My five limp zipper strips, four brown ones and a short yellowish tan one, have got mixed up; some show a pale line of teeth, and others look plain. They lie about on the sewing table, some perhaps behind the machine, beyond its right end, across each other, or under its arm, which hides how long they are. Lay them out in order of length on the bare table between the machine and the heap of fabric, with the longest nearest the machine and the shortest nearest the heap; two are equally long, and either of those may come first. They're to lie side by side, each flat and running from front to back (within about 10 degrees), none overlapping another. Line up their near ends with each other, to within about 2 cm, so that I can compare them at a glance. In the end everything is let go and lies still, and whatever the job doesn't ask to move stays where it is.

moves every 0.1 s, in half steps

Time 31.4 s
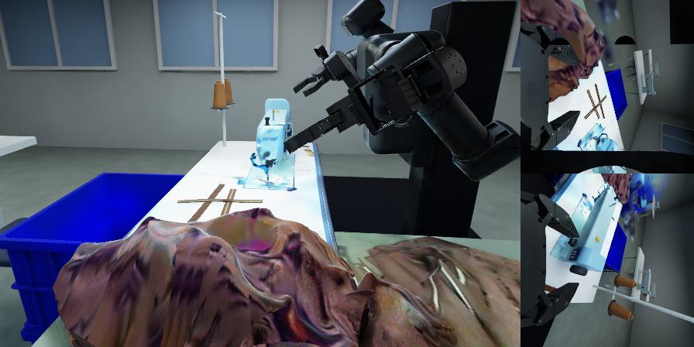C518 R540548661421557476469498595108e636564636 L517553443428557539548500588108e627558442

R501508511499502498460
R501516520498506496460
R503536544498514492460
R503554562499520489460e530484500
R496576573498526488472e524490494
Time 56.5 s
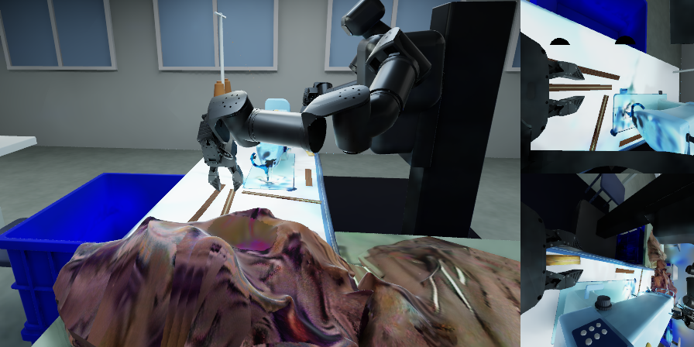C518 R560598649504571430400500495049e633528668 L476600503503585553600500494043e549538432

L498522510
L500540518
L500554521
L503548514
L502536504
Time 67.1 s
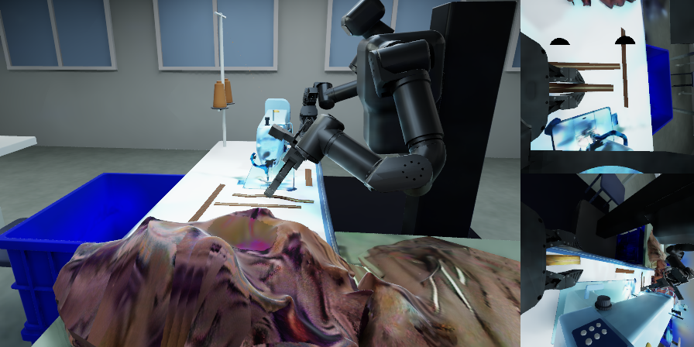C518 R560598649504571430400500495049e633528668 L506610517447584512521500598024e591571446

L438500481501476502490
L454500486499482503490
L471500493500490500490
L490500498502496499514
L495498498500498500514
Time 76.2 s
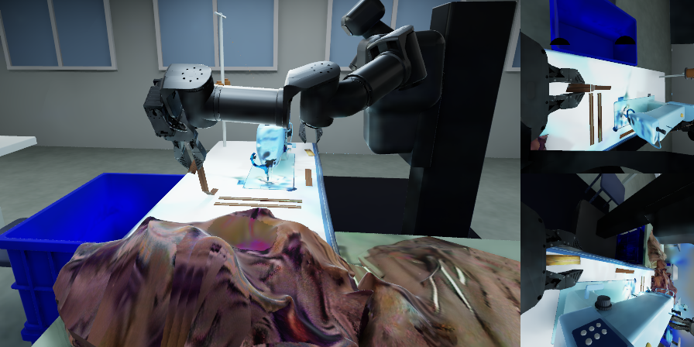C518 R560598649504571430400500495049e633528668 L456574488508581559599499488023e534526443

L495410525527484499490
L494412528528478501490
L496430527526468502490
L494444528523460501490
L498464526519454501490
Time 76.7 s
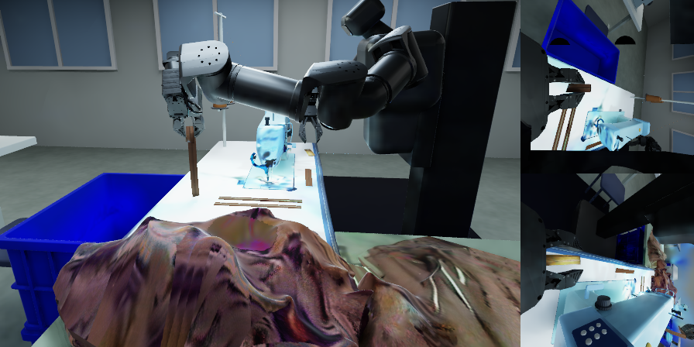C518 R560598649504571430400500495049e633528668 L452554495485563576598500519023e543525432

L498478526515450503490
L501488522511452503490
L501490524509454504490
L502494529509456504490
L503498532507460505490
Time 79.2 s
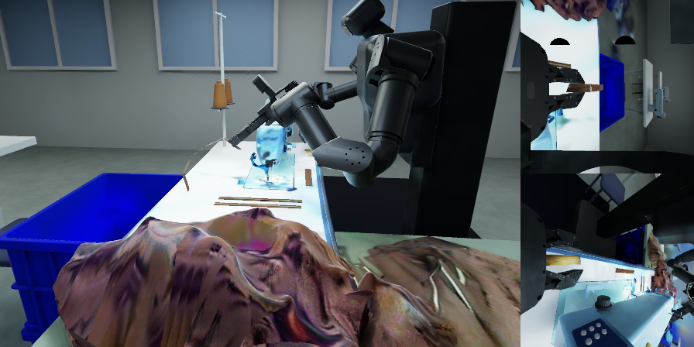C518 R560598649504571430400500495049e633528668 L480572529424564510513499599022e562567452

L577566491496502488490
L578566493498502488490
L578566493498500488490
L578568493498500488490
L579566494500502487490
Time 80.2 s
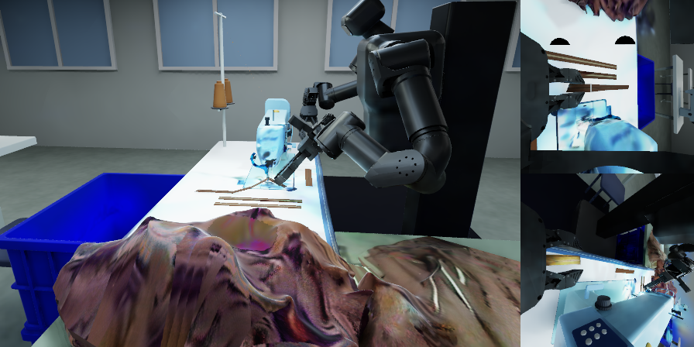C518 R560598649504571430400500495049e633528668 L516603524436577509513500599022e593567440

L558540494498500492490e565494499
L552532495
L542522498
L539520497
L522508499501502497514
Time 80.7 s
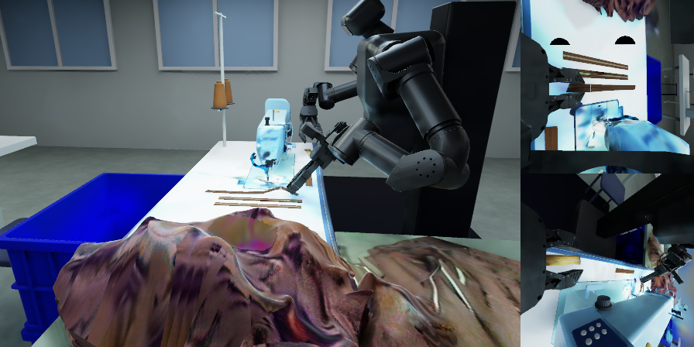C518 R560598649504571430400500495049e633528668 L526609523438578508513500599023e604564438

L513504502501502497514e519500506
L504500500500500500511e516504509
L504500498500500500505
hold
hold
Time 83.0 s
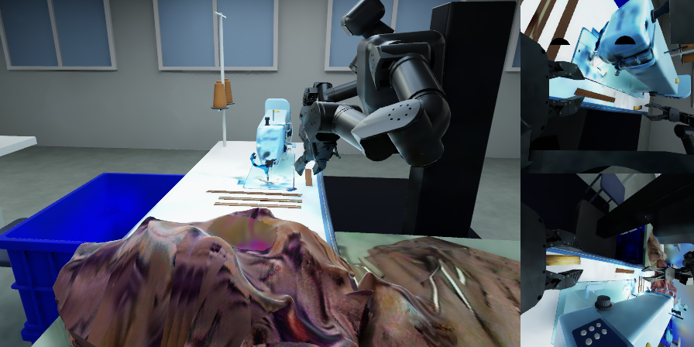C518 R560598649504571430400500495049e633528668 L542600544492572569599499513043e577542421

L517492532504550503500
L512496523503534501500
L505498513501520502500
L504498507501510502500
hold
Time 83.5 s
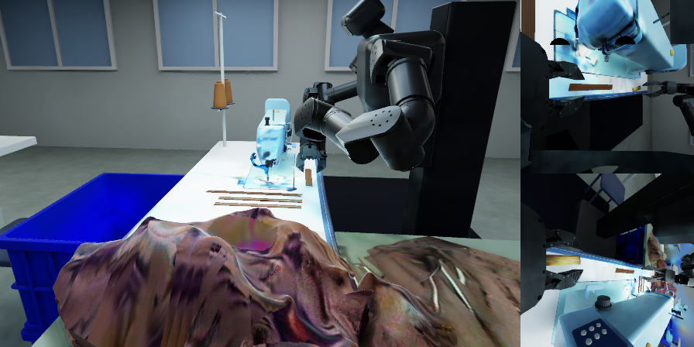C518 R560598649504571430400500495049e633528668 L545599548508571570599500490043e571546425

hold
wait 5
L499512507
L500522513
L504538520
L503550528
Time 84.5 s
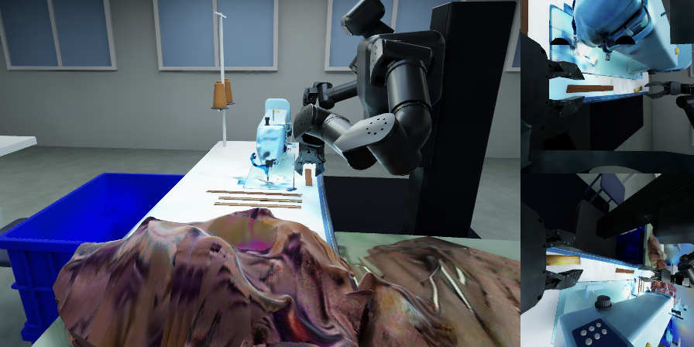C518 R560598649504571430400500495049e633528668 L545604551507571571599501490043e571550428

L506546520
L504534507
L501522502
L504516500
L504510500
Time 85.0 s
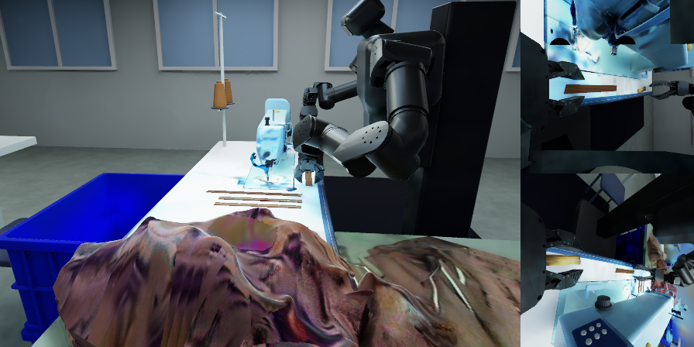C518 R560598649504571430400500495049e633528668 L545611553507571571599500490043e571553430

L504510498
L502506499
L504504498
L504502498499500498467
L504502498499500498467
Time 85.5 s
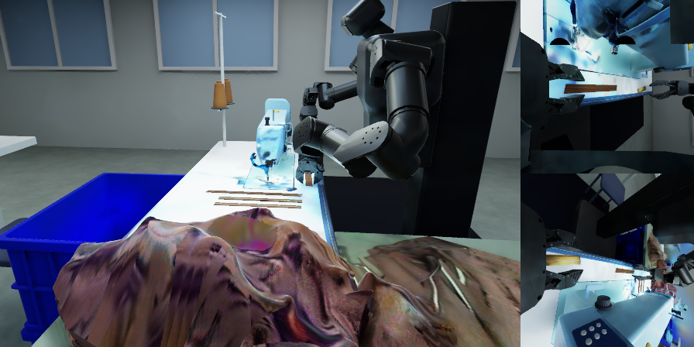C518 R560598649504571430400500495049e633528668 L545611553507570571599500489030e571553430

L501504497499500498475
L500504496497498499488
L500504496498498501488
L499504498500500500488
L499496498
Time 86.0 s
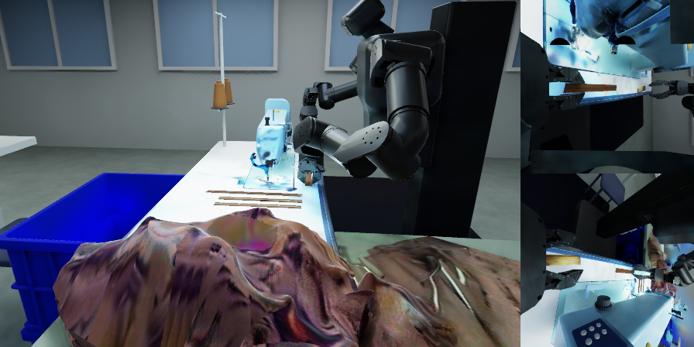C518 R560598649504571430400500495049e633528668 L545611553507570571599500490024e571553430

L501488497
L499488498
L499490503
L500490504
L502490504
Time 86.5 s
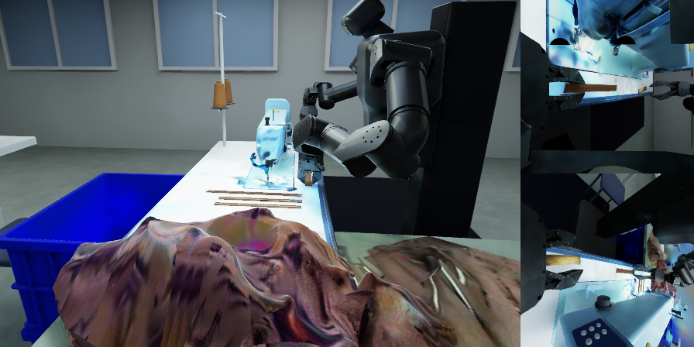C518 R560598649504571430400500495049e633528668 L545611552507571570599499490024e571553430

L503492505e506506503
L500494504e505508504
L504498503
hold
hold
hold
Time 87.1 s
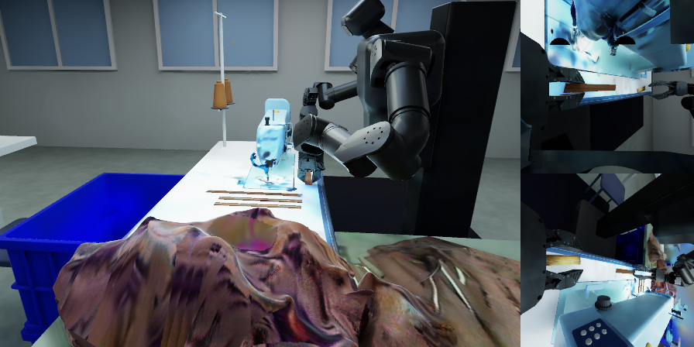C518 R560598649504571430400500495049e633528668 L545610553507570571599500490024e572553430

L501486497
L501472493
L494450472504502500490
L488434452506504499490
L480428441505502502490
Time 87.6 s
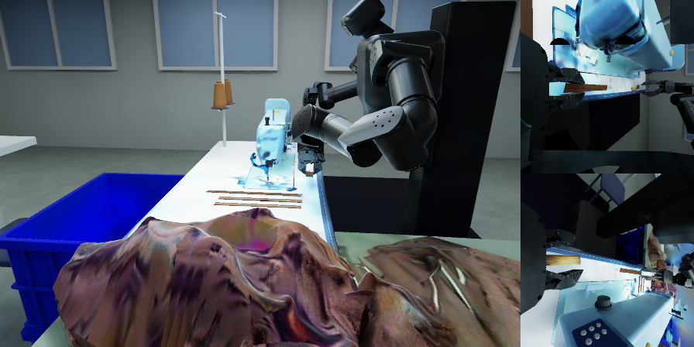C518 R560598649504571430400500495049e633528668 L544598546510568573599499488024e572542423

L482424441506502503490
L484426440505504502490
L484428440507504501490
L474430439507500501490
L466436436504494500490
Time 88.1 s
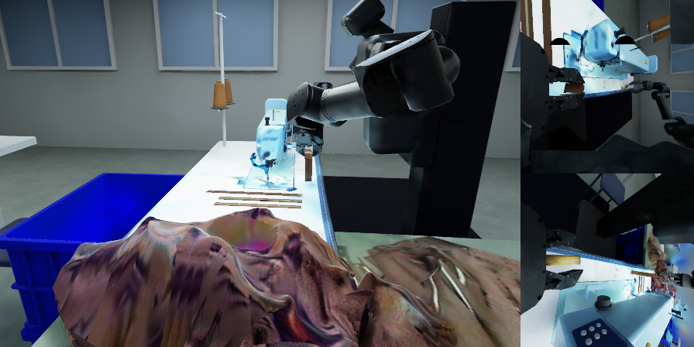C518 R560598649504571430400500495049e633528668 L540578531512561578599499486024e575511413

L442442438505482502490
L424448438507470501490e509366518
L397462442510454502490e516406517
L380476444510442502490
L379482447513436502490
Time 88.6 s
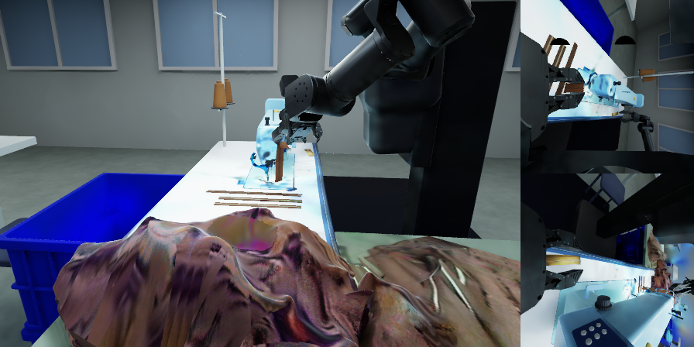C518 R560598649504571430400500495049e633528668 L515566517478553582597500525024e578485415

L380482448512434505490
L390490450512432505490
L397492455510432506490
L410504459510434506490
L419508462508434507490
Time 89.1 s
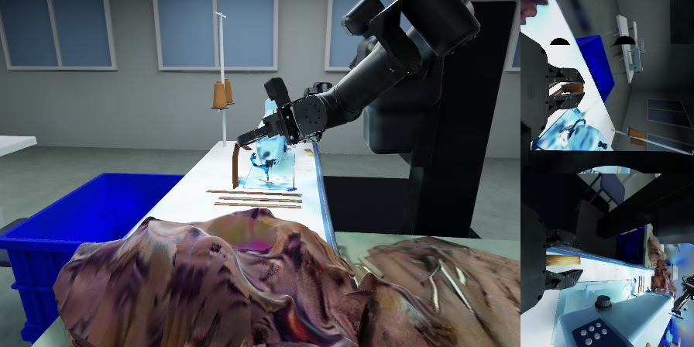C518 R560598649504571430400500495049e633528668 L486564503428543555561501579024e579492414

L432522461507434505490
L441530466505436504490
L460532471504446503490
L474526477503456501490
L510532481500472496490
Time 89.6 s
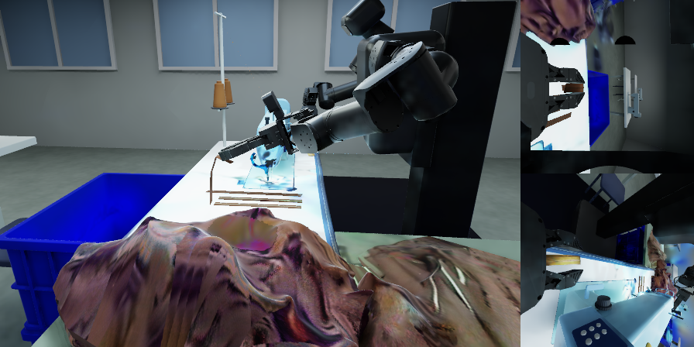C518 R560598649504571430400500495049e633528668 L475571494409540513514500599024e575517413

L544532490500488491490
L570542492499496485490
L582546493498498483490
L583556494497500481490
L581564495499502480490
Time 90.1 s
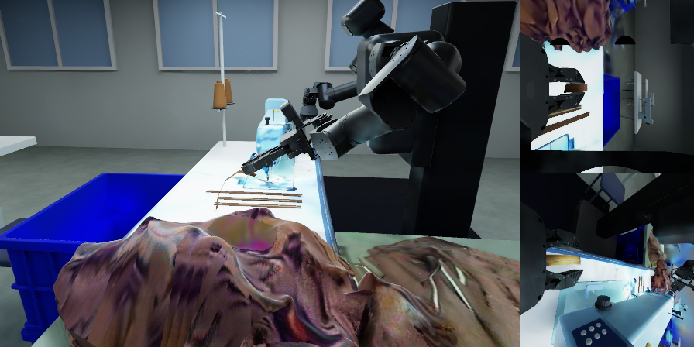C518 R560598649504571430400500495049e633528668 L492582492415552509510500599024e577514413

L575568492498500479490
L572572491498500479490
L571570494499500480490
L573572493498500479490
L568566491497500481490
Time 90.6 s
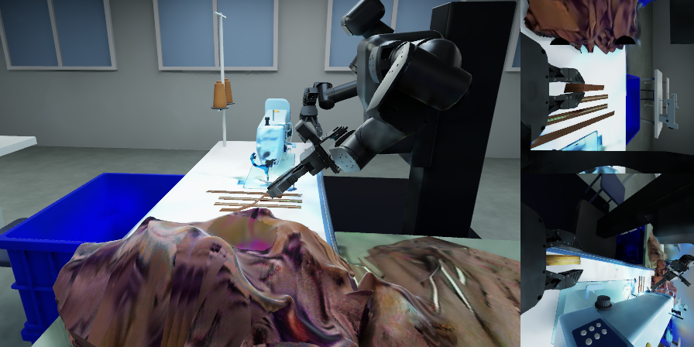C518 R560598649504571430400500495049e633528668 L510600490425566508510500599024e579514412

L562558492499500485490
L553544492500498491490
L546534493500500496490
L540528495
L534522496
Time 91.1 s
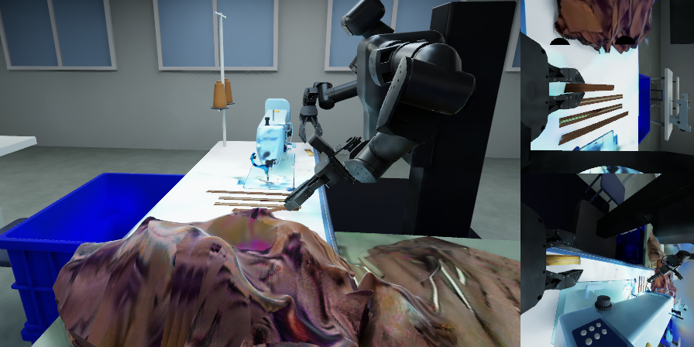C518 R560598649504571430400500495049e633528668 L522608489429570508510499599024e581517412

L519512497499500498514
L507504496499500498514
L501500497499498498511
L502500499500500500505
hold
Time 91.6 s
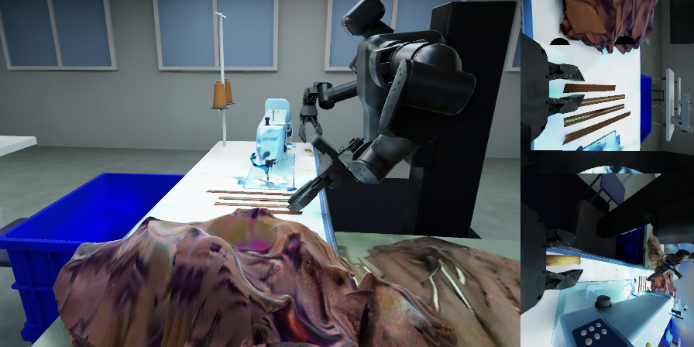C518 R560598649504571430400500495049e633528668 L523609489430571508510500599036e581518412

hold
hold
hold
R500512496
R501524493
R503542489e482486512
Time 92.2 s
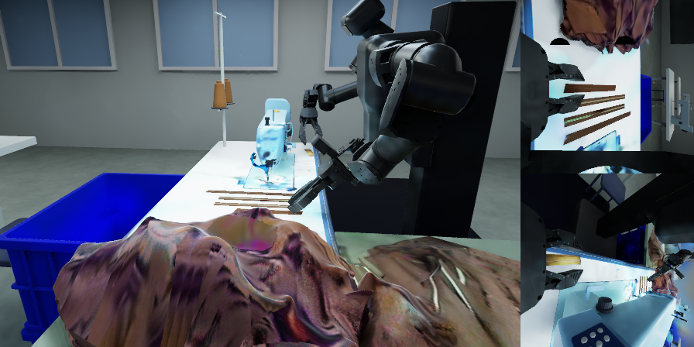C518 R560602648503571430400499495049e632529668 L523609488430571508510500599036e581517412

R501554486e474486516
R510548490
R509536495
R500522500
R500514500
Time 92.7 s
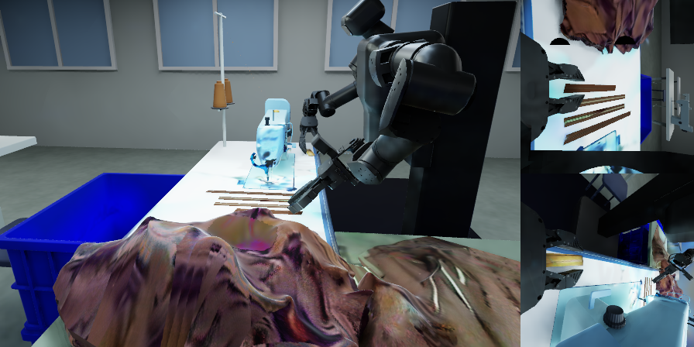C518 R561611646504571429400500495049e628528670 L523609488430571508510500599036e581517412

R500508500e489490508
R500508500e489488508
R505506502
R504504500
R503502501499500498471
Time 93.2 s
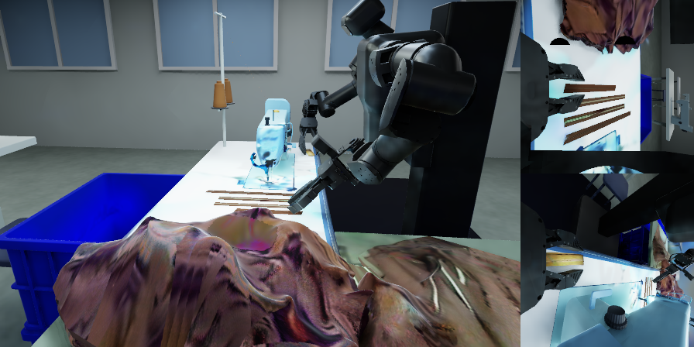C518 R560611646503571429400500495046e627527671 L523609488430571508510500599036e581517412

R502500499499500498471
R503502501500500500478
R503504501502500499490
R503504501502502499490
R503504501502502499490
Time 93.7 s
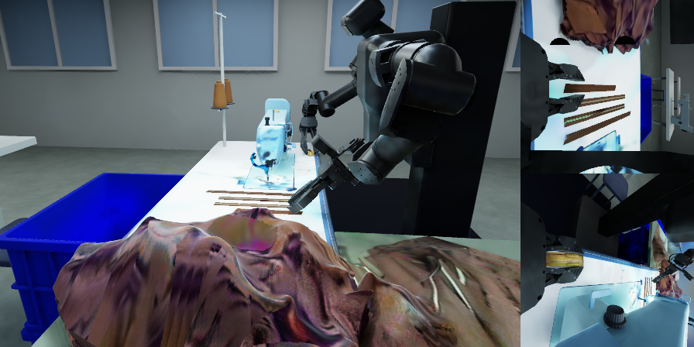C518 R560611646503571429400499495032e627527671 L523609488430571508510500599036e581517412

R503496501
R503496501e505504497 Le500502500
R503488501
R497488499
R497492499
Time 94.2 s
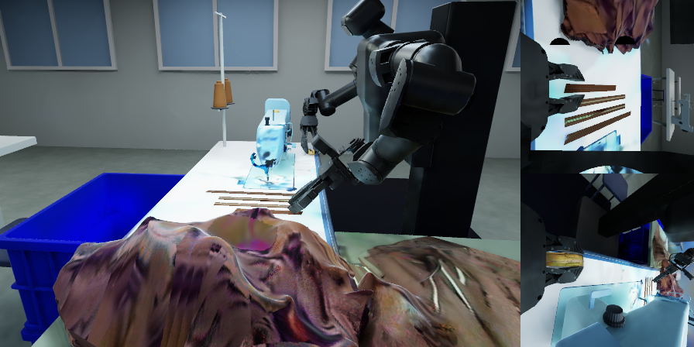C518 R561610647503571430400500495032e628527671 L524609488430571508510500599036e581517412

hold
hold
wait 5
R498500488496500500490
R498500474
R498502449490500498490
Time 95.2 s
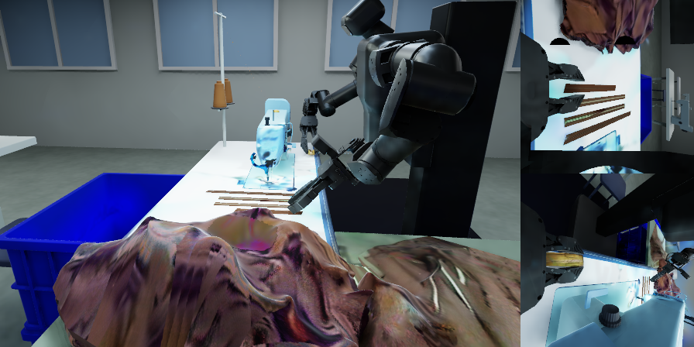C518 R560609643503569428400500496032e629527670 L523609488430571508510500599036e581517412

R497500431486500499490
R498502420486500499490
R494500417488500499490
R496500416491500500490
R496500416491502500490
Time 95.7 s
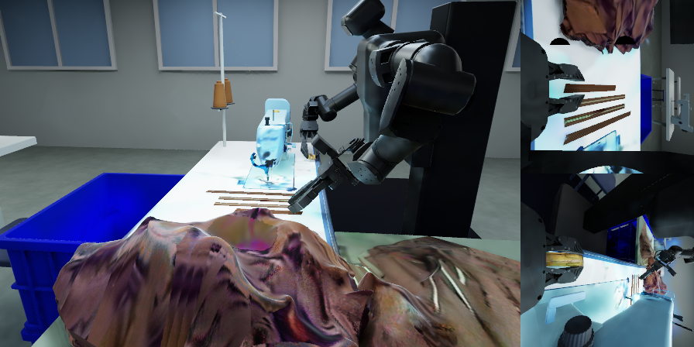C518 R558609623502561421400500497032e630529669 L523609488430571508510500599036e581517412

R496500416493502499490
R497500418495500498490
R496498416496500500490e511520487
R495500414e513522486
R490496413500502500490
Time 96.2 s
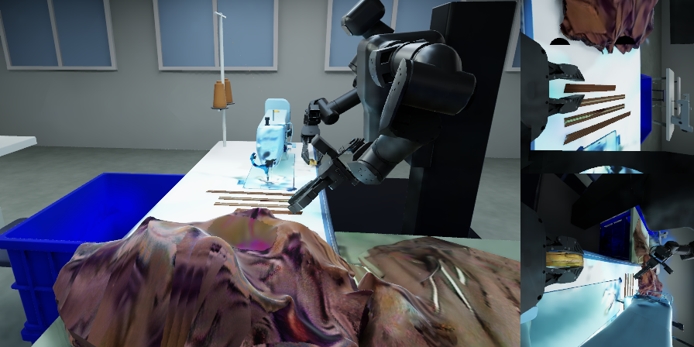C518 R556610602500559419400501500032e632532667 L523609488430571508510500599036e581517412

R489496415503502501490
R491496414501502502490
R491496414
R491498414500502500490
R487498416e487538484
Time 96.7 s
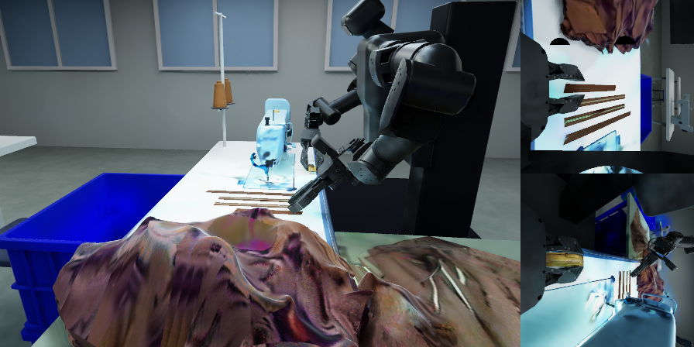C518 R553610581498561420400501503032e629537666 L523609488430571508510500599036e581517412

R486496414498502501490e488548477
R481492413
R482494415496502502490
R477494415496504502490
R478494416496504502490
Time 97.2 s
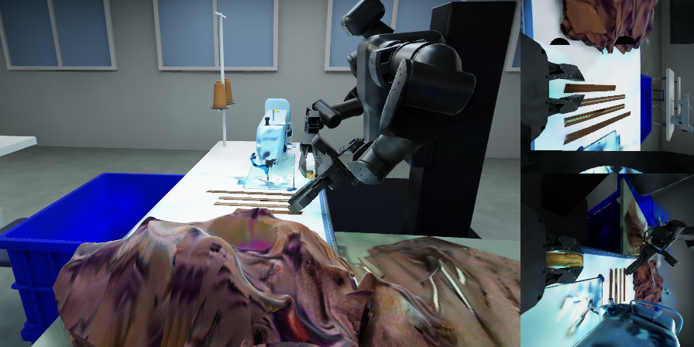C518 R548610560494560420400501507032e625549659 L523609488430571508510500599036e581517412

R479492418495502503490
R485494438
R489496458496502502490e493532470
R493496479498502501514e501518481
R500496491499500498514
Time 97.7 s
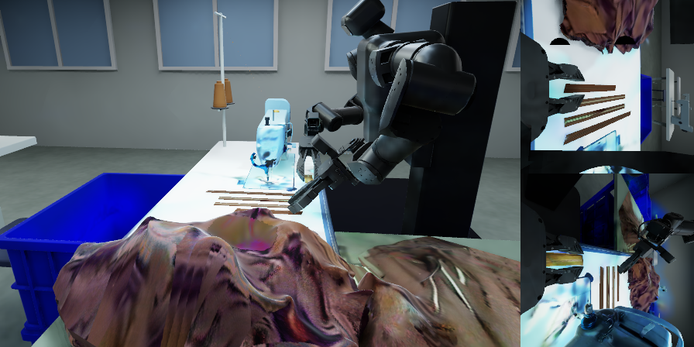C518 R545609549493558419400500509037e622558652 L523609488430571508510500599036e581517412

R499498498500498500511
R499498498500500500505
hold
hold
hold
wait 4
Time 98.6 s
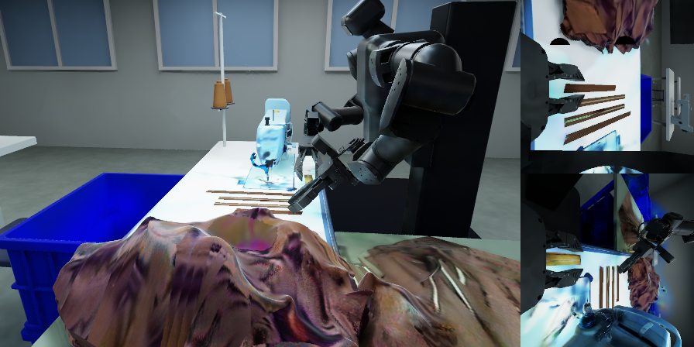C518 R545609549493558419400500509044e622558652 L523609488430571508510500599036e581517412

R500486500500500500516 L500486500500500500517
R500472500500500500516 L500472500500500500517
R499442516499500503512 L503456514501508502513
R503420530499500503505 L505446527502516504505
R503418557499500503500 L514466552502534508500
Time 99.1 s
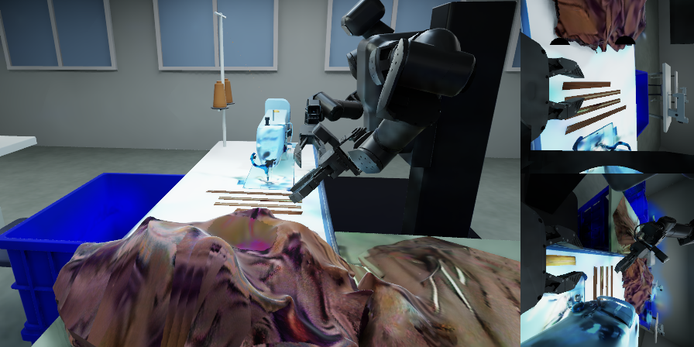C518 R546595552493556418400501509060e624554655 L524600493429569515521499598053e579509412

R504424575498500501500 L521492570503548510500
R503430587 L530508577502558508500
R501430588498502501500e554464503 L529508584503564510500
R503438600e567474485 L529504584504566507500
R502446614498506501500 L527500585504566507500
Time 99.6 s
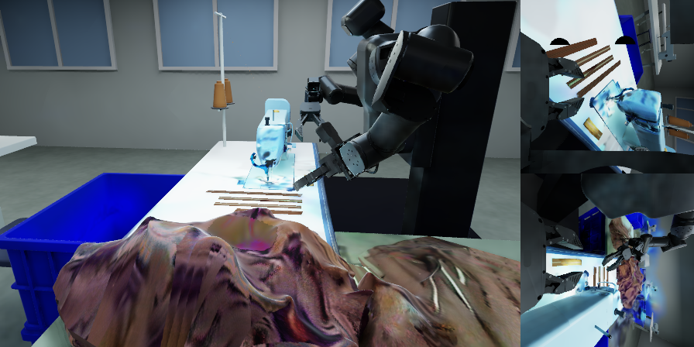C518 R549577574495553416400502507060e636544658 L534601516446563556572498570053e578509412

R503474630498512501500 L524492584504566507500
R503498639498514501500 L525490586505566504500
R511514639504514500500 L522488588506568506500
R513518640511512499500 L519488587506566506500
R518520624513510500500 L512488578505556504500
